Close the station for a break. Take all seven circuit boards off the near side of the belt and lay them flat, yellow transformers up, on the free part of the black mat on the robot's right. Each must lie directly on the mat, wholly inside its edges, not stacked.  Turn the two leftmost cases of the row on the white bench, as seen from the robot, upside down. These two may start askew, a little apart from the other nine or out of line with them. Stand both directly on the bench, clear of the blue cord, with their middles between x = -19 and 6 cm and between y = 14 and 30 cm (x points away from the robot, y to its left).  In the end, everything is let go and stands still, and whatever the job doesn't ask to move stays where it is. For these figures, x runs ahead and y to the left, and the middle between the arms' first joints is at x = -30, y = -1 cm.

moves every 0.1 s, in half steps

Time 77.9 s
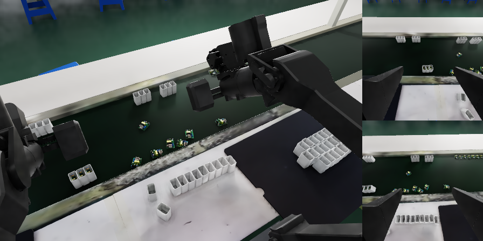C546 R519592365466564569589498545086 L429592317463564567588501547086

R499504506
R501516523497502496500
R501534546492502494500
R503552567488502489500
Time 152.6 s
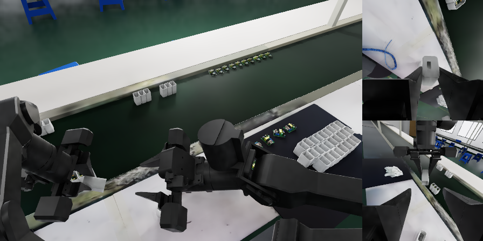C546 R479606309407533513506478597055 L449622315529594517506480598021

L489514508506504506500
L484524509510506507500
L478530511511510508500
L473534513514512512500
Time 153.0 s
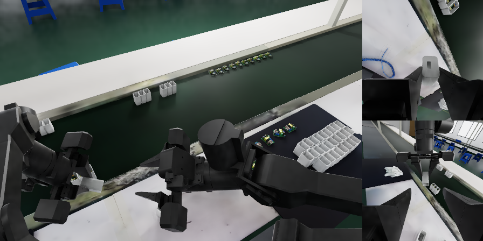C546 R479606309407533513506478597055 L446626317526594522512474596021

L467538514518512514500
L465544515518514517500
L463546514519514519500
L460550511518516521500
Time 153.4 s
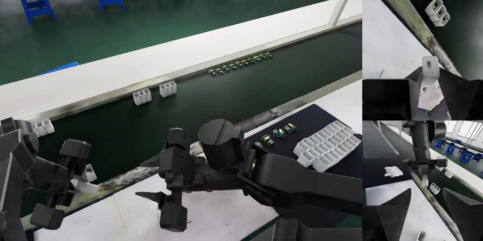C546 R479606309407533514506478597055 L439636319518593532525464590021

L460550508520518522500
L459552505521518525500
L458550503522518527500
L461550497520518531500
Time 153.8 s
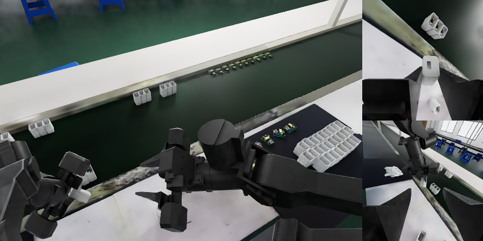C546 R479606309407533514506478597055 L431646320507589544543457580021

L461546493519518533500
L464542488516518533500
L467538485516516533500
L470536480515516535500
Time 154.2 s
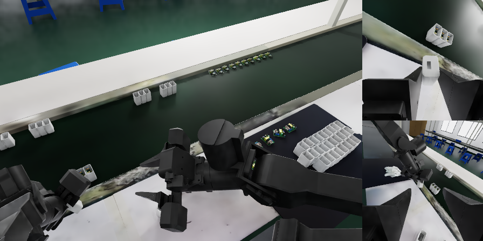C546 R479606309407533514506478597055 L425653318495584553559459570021

L474530477514516534500
L476526473511514535500
L481520472510512537500
L485518469509510534500
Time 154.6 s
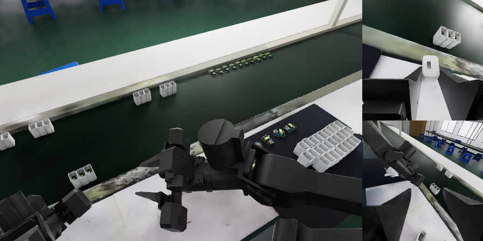C546 R479606309407533514506478597055 L420659312480575563576472558021

L487514468507510533500
L491510470506510532500
L495506470505508530500
L497504471504506527500
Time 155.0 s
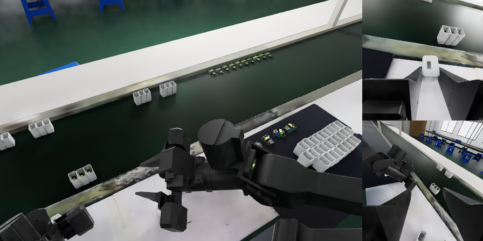C546 R479606309407533514506478597055 L418661307469567568584487552021

L498502474501504523500
L498498478501504519500
L500498482501504516500
L501500485501502512500
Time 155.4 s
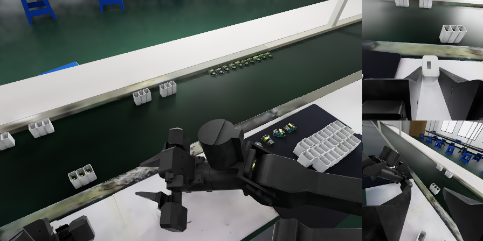C546 R479606309407533514506478597055 L418661303463562569587497549021

L502500492501500507500
hold
hold
hold
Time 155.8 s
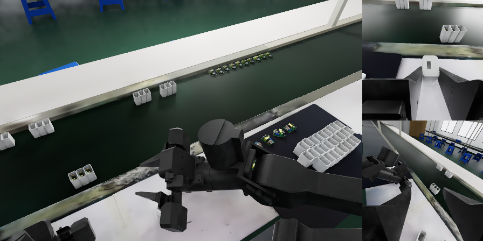C546 R479606309407533514506478597055 L418661302461561569587499549021

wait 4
L498504499
L498508499
L500508500
L500508500
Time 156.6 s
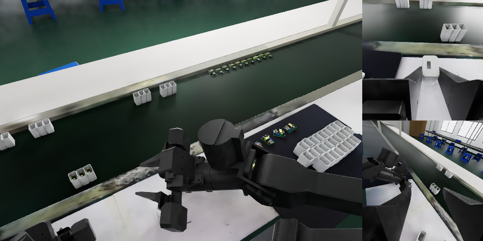C546 R479606309407533514506478597055 L418662302461561569587499549021

L500508500
L500508500
L500510500
L500508500
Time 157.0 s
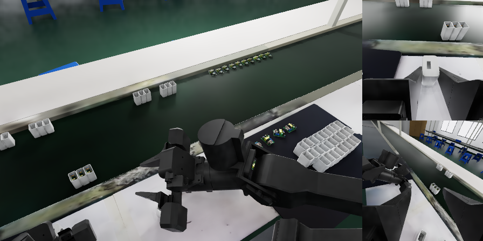C546 R479606309407533514506478597055 L418664302461561569587499549021

L500506500
L500508500
L501510498
L500506500
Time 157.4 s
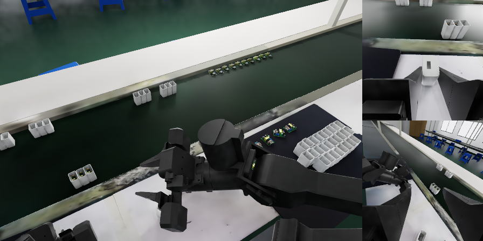C546 R479606309407533514506478597055 L418665302461561569587499549021

L500508500
L500510500
L500500500
L500500500
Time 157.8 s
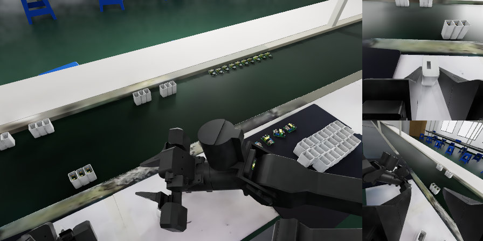C546 R479606309407533514506478597055 L418666302461560570587499549021

hold
hold
L500502500500500500522
L500502500500500500522
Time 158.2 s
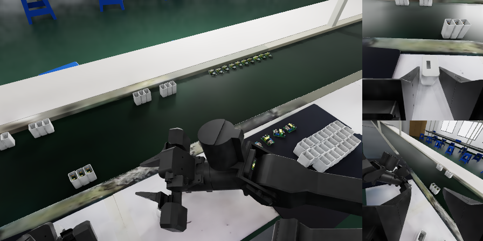C546 R479606309407533514506478597055 L418666302461561569587499549029

L500502500500500500513
hold
hold
hold
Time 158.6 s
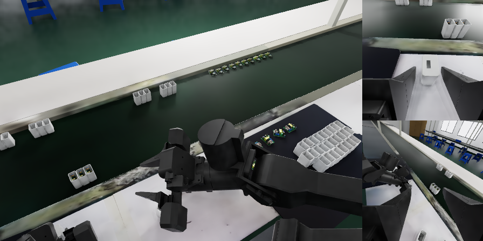C546 R479606309407533514506478597055 L418666302461561569587499549042

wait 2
L507484488
L513472475
L526450455
L534430441
